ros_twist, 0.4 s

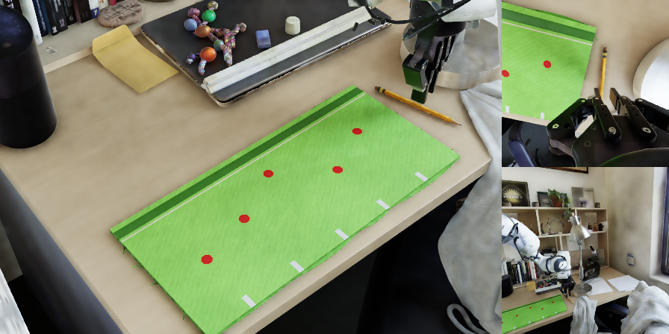R 684 78 39, 0 -1 -100, 90 -44 0, 25. Camera -151 173 701, 69 13 -71, 18 -98 -1

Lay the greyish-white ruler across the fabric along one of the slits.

twist: {linear: {x: 0.040, y: 0.130, z: 0.037}, angular: {x: -0.09, y: -0.05, z: 0.73}}
gripper: {position: 0.024}
